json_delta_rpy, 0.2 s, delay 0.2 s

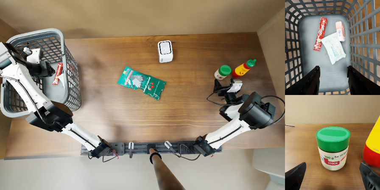R 386 -471 46, 98 3 -19, 3 -100 -1, 98. L 389 524 220, 36 2 -93, 14 -99 3, 45. Camera 43 34 905, 29 1 -96, -2 -100 -2

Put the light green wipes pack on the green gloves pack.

{"left": {"position": {"x": 4.6, "y": -0.5, "z": -20.5}, "rotation": {"roll": -1.6, "pitch": 1.9, "yaw": 2.3}}}
